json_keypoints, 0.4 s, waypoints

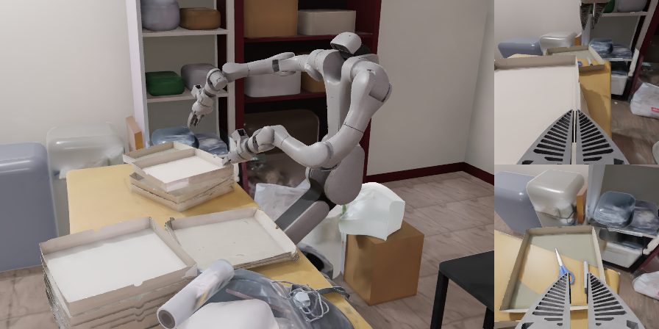R 396 -779 215, 23 -57 -79, -93 -37 0, 30. L 351 -388 132, 24 -80 -55, -96 -26 -4, 3. Camera 1007 1685 919, -33 -88 -34, -94 35 0
{"right": {"points": [368.2, -710.6, 309.8, 418.9, -769.3, 214.9, 372.5, -788.0, 214.8]}, "left": {"points": [321.6, -292.2, 197.5, 339.5, -391.2, 131.0, 361.8, -385.1, 132.0]}}

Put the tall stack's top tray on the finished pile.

{"right": {"points": [368.2, -710.4, 309.5, 419.1, -769.1, 214.6, 372.2, -788.0, 214.6]}, "left": {"points": [324.0, -292.5, 198.2, 343.9, -391.1, 132.0, 363.2, -385.9, 133.1]}}
